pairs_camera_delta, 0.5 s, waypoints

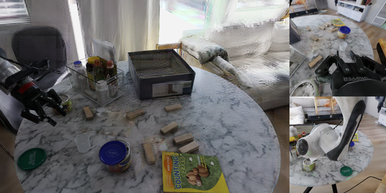R -295 74 688, 75 65 12, -35 55 -76, 50. Camera 566, 1 -81 -58

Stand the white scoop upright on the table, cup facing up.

position x=-6 y=-1 z=-7 rotation rx=-1.2 ry=+0.4 rz=+1.1 grip=+1
